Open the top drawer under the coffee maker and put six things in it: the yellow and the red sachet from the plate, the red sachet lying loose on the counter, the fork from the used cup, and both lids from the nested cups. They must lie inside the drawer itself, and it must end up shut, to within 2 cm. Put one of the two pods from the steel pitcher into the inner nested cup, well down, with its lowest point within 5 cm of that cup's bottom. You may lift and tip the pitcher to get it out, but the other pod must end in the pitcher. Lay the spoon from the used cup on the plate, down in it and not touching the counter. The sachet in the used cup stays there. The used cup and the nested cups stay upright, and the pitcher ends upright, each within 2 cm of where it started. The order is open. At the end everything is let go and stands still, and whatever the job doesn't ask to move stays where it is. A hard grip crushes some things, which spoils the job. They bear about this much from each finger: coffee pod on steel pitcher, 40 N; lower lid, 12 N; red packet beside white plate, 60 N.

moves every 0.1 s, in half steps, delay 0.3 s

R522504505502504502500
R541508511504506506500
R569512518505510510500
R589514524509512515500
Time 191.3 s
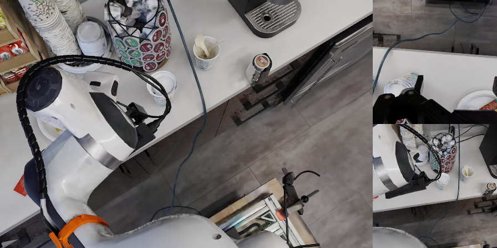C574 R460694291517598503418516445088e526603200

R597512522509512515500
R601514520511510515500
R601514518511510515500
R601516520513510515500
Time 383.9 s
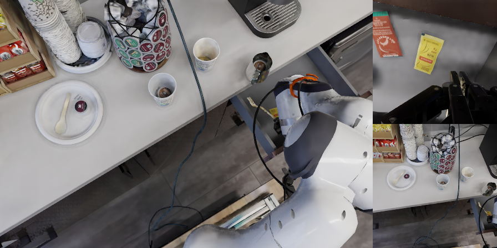C574 R580797331477595523427499432008e564639267

R497522514502506500492
R499522514502506500492
R499518510502506500492
R500516506502506498492
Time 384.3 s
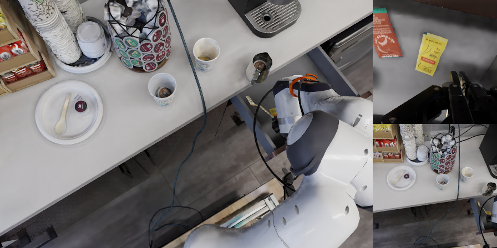C574 R579800334476594524426499432008e566642269

R500512504502506498492
R500508502502506498492
R500506502502506498492
R500506502502506498514
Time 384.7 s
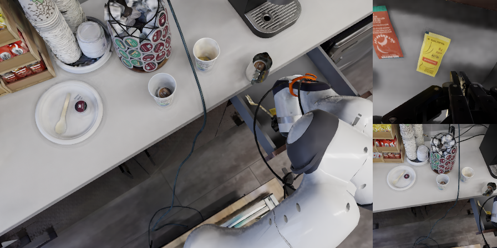C574 R579801335476594524426499433008e566643269

R500504500502504500511
R500504498500502500510
hold
hold
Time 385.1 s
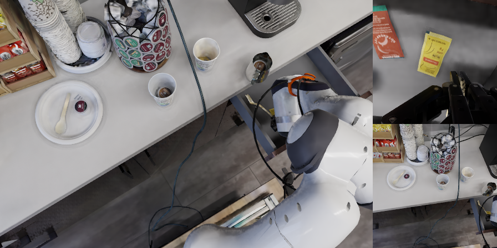C574 R579802335478594525425500434017e566644269

hold
hold
hold
hold
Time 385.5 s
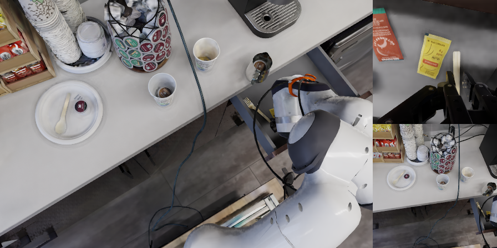C574 R579802335478594526425500434018e567643269

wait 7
R504476496
R508454493
R525414482502502502481
R540380466500502502481
R565364450502506506485
R584360437502508506495
R586384433501510508500
R581414431499508508500
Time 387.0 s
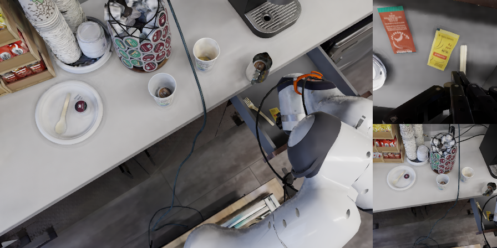C574 R586791336479594528424503435000e565637265

R570438436497508508500
R543462451497504508500
R547478457497504508500
R557488460499504508500
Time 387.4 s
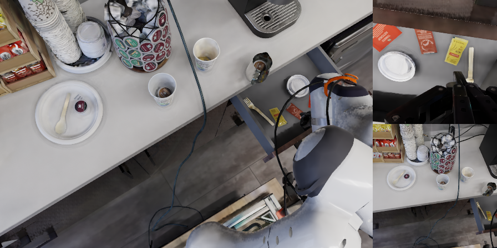C574 R601776329479592532421503438000e564628256

R575492459501506508500
R564496466502504506500
R568512466502502506500
R568530468502502506500
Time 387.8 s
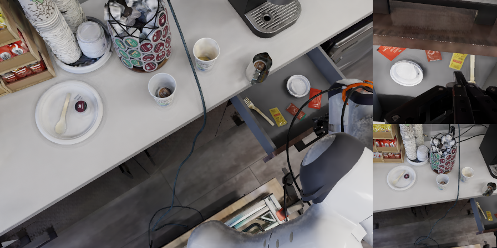C574 R609773324478591534419502441000e566627252

R576542467501502508500
R562540474501502508500
R562550474502502506500
R562558476502500506500
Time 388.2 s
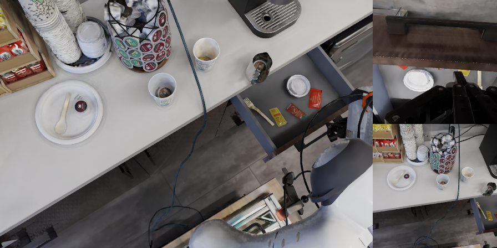C574 R620774319478591536417502444000e570629250

R566566476504500506500
R555558481502500506500
R545568487502500506500
R532570494502500506500
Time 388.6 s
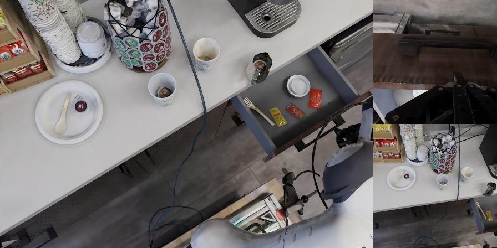C574 R629781316478590538416502446000e577636250

R524570500
R520566501
R518556501
R514546501
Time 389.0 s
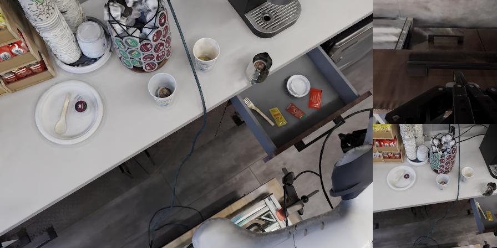C574 R634790314477589539415501447000e583643250

R510536501
R508530501
R506526500
R504526502
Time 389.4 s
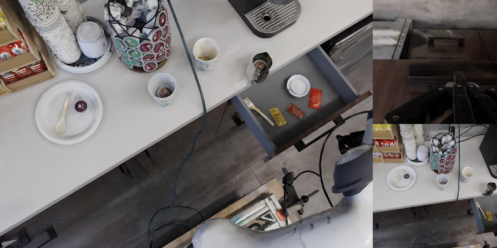C574 R636797315476589539415500447000e586650251

R504526502
R502526502
R502522502
R502516500
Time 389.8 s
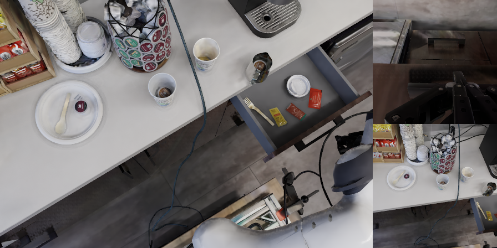C574 R636800315475589539415500447000e587652252

R504512500
R504508498
R504506498
R504506498
